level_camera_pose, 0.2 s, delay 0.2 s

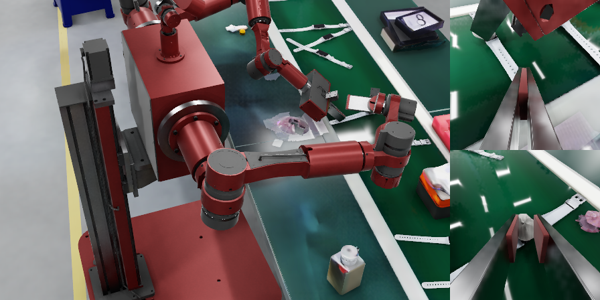R 459 1233 1516, 15 65 75, 98 0 -20, 17. L 356 1237 1475, 74 65 -15, -20 0 -98, 0. Base. Head 9 41. Camera 1260, 0 68 73, 100 0 0
R615808629515565575598500480017 L589809619574565485480500402000 B500500500 E500500

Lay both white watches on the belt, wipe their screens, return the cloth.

R614804628515565574598500480016 L588807620574566486481500402000
